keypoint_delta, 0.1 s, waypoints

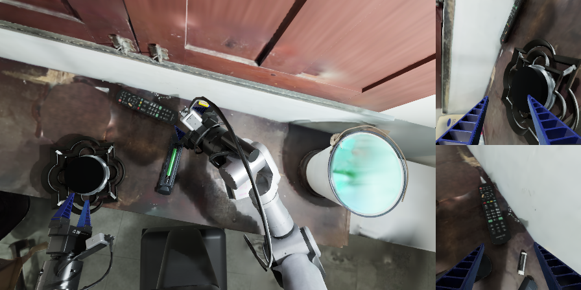R 8 752 186, -57 60 56, 64 -11 76, 79. L -281 745 -66, 7 38 92, 31 87 -38, 61. Camera 871, 15 98 13, 99 -15 0

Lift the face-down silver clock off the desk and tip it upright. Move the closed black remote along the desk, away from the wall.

R460530529498505470466502481 L482530448483491509528488499
